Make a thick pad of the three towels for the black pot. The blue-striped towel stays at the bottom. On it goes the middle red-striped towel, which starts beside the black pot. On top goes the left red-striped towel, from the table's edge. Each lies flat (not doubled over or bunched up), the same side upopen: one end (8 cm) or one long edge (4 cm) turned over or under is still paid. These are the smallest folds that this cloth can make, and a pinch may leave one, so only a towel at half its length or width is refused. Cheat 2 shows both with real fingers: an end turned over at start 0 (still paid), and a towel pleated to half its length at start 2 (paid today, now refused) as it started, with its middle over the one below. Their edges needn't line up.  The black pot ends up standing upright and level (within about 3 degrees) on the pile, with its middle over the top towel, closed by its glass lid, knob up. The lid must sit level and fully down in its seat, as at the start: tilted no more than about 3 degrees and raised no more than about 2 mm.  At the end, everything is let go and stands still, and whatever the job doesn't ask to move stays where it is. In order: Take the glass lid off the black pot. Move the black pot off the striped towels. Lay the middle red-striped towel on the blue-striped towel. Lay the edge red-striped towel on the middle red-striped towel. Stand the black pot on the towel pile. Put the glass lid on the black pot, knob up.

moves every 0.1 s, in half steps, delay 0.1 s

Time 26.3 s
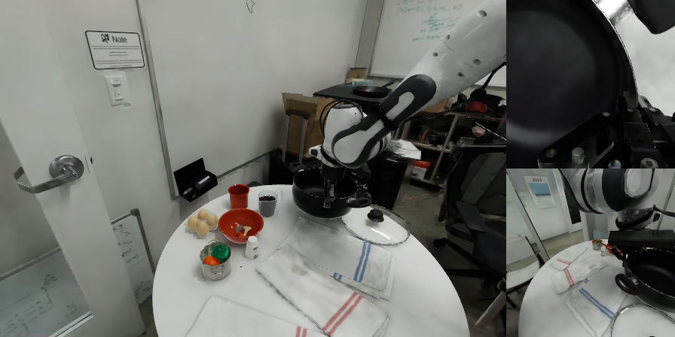C528 R564633423501600502483502402004e620496349

R503490596504476503497
R504504588504478503497
R503512583504478503497
R501518569506482503497
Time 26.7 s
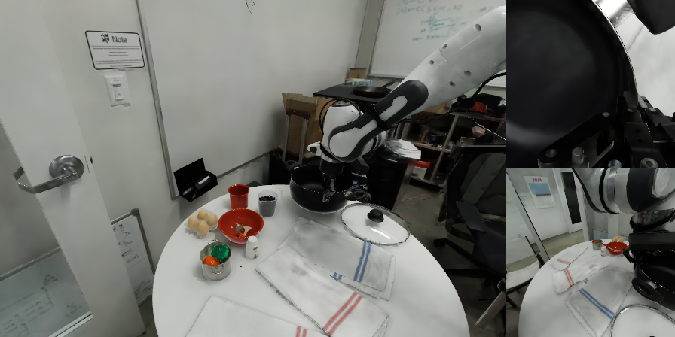C528 R567635433501600501491501400004e623504351

R499518555506488501497
R496512540506490501497
R493498533504492501497
R491488533506492501497
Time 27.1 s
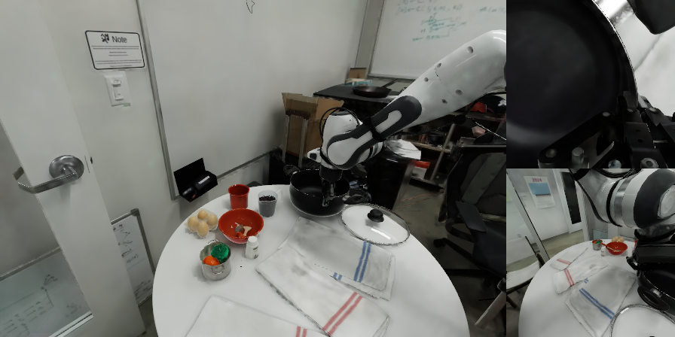C528 R568642436501600501494501400004e623513352

R490482535506492501497
R493480531504492501497
R493484529504492501497
R494488527504492501497
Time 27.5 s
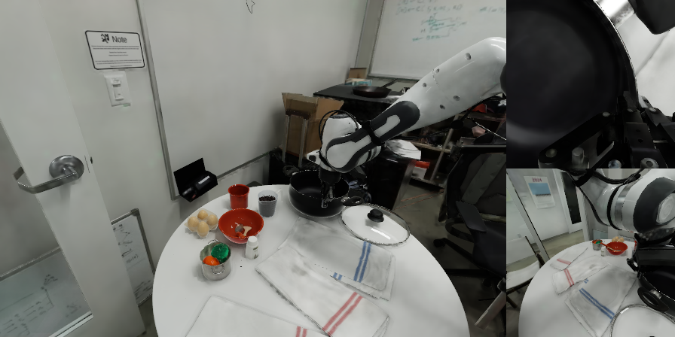C528 R568644437500600502494502400003e623516352

R496494524502492500497
R497498522502492500497
R497496520502492500497
R497494518502492500497
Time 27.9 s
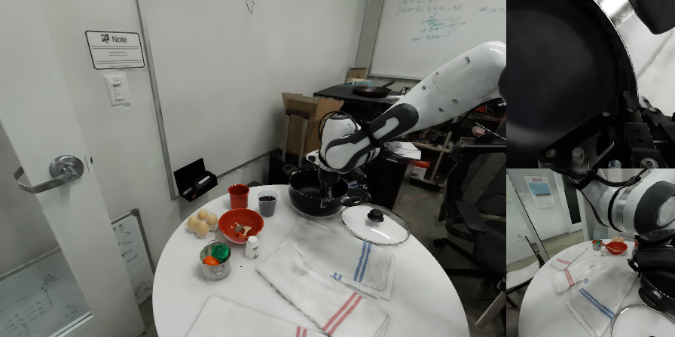C528 R567645438500600503494503400003e623518352

R499492516500492500497
R499492516500492500497
R500492514500492500497
R500492514500492500497
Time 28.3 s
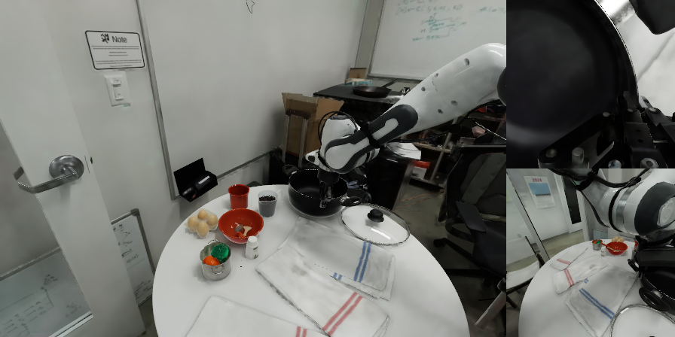C528 R567645438500600503494503400003e623519352

R500492512500494500497
R500492510
R499492506
R499494504
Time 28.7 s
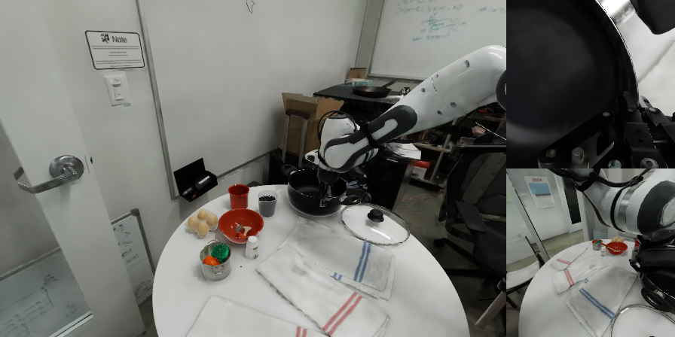C528 R567645440500600503497503400003e624521352

R497494504
R498494502
R498496502
R498496502
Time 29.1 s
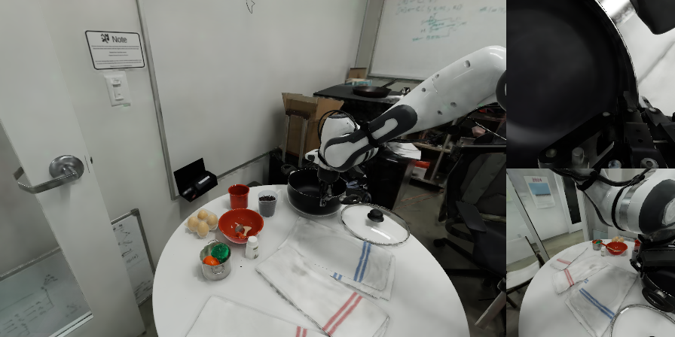C528 R567644440500600503498503400003e624521352

R498496502
R498496502
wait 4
R500498500502500500528
R500498500502500500528
R502498498500500500526
R506506491498500498516
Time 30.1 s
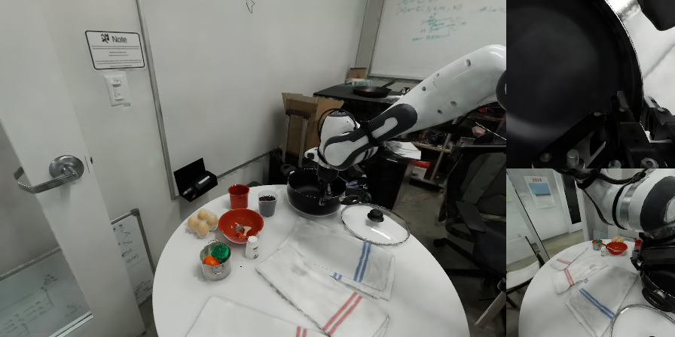C528 R566643442499600505498505400021e624521352

R508512485496500497506
R508514485
R508514487
R506510491
